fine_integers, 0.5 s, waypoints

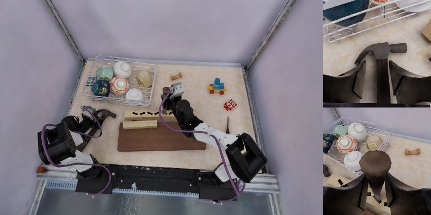R 372 -25 211, 88 46 -13, 45 -89 -11, 31. L 310 353 40, 86 -39 -33, -42 -91 -3, 48. Camera -98 -30 987, 46 2 -89, 5 -100 0
37187,-2548,21149,-20704,-3930,-17751,3110,30977,35338,3998,23256,-5465,16728,4778

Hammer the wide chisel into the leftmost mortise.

37375,-2469,22608,-20251,-3617,-18053,0,30262,34971,3251,23195,-5175,16483,4872
